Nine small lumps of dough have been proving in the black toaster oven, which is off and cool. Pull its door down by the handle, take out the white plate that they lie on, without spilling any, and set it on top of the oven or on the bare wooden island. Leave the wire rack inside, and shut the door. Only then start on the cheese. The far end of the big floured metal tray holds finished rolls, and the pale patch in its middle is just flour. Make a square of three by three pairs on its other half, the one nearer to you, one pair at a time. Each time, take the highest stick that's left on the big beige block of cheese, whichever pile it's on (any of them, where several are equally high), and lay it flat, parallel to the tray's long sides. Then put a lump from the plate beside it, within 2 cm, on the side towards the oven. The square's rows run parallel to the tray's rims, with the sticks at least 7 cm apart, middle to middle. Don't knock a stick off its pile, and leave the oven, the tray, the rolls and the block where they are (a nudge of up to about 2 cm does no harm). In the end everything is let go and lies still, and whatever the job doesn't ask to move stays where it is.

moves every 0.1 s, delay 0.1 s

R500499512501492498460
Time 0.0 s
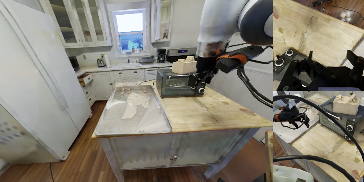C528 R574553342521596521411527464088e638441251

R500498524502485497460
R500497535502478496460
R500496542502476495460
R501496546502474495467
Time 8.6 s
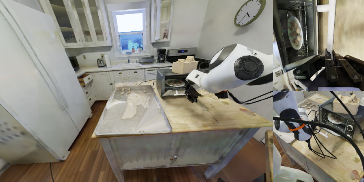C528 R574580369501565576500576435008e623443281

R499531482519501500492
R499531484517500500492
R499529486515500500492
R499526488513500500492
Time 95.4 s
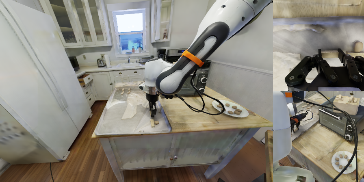C528 R516605355500600501503501400047e597466309

hold
R502499499
R503498499
R503498499
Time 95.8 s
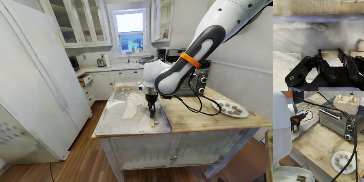C528 R515605356500600501502501400047e597468309

R502498499
R502498499
R502498499
R501498499
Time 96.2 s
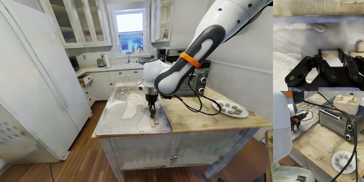C528 R516605356500600500502500400047e597468309

R501498499
R501498499
R501498499500500500514
R501498499500500500512
R501498499500500500512
R501499498500500500507
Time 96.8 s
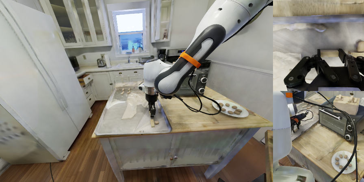C528 R516605356500600501502501400059e597467309

R501499498
R501500498
R501500498
R501500498
R501500498
hold
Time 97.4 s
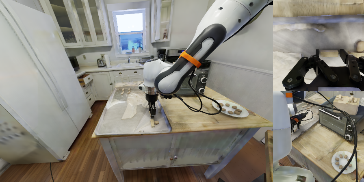C528 R516605356501600501503501400059e597467309

hold
R500486500
R500472501
R507461501
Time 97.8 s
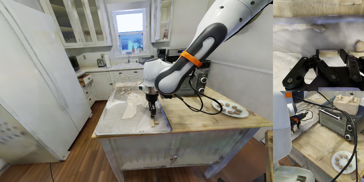C528 R516603355501600501503501400059e598465308

R513455501
R527462501498505501500
R537471500497510501500
R545484500497515502500
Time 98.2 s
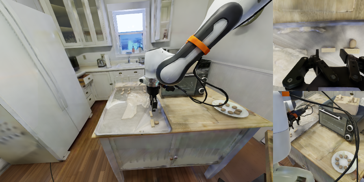C528 R520591357501600503499503400059e603459304

R548493500497517502500
R548498500498519502500
R546500501499520503500
R545500502500521503500
